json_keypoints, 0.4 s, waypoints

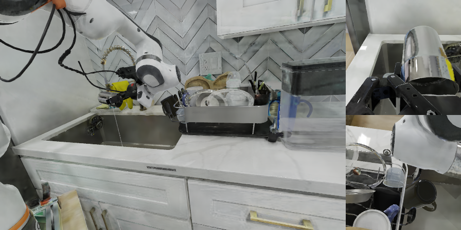R 397 319 401, -57 78 -27, 81 59 -2, 68. Camera 185 -481 566, 52 78 -33, 80 -59 -12
{"arm": {"points": [465.4, 226.2, 434.0, 361.6, 293.6, 402.2, 432.8, 345.2, 400.8]}}

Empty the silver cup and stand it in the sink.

{"arm": {"points": [475.6, 227.4, 441.8, 387.8, 309.0, 417.0, 426.7, 336.8, 417.0]}}
